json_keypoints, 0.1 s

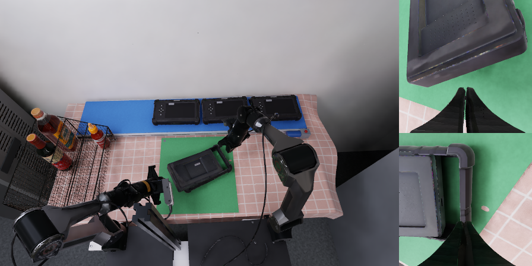R 297 -144 94, -13 23 -96, 40 -88 -27, 0. L 181 120 73, 47 -40 -79, -88 -10 -47, 0. Camera -140 -20 965, 51 -1 -86, -5 -100 -2
{"right": {"points": [312.1, -172.5, 209.3, 292.6, -135.5, 96.3, 300.6, -153.1, 91.0]}, "left": {"points": [125.2, 167.3, 168.4, 172.5, 118.8, 68.8, 190.0, 120.8, 78.1]}}

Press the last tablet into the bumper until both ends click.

{"right": {"points": [308.1, -158.1, 189.0, 289.5, -119.3, 76.6, 297.5, -137.4, 70.9]}, "left": {"points": [137.3, 163.6, 181.9, 173.0, 112.5, 78.9, 191.5, 117.1, 84.9]}}
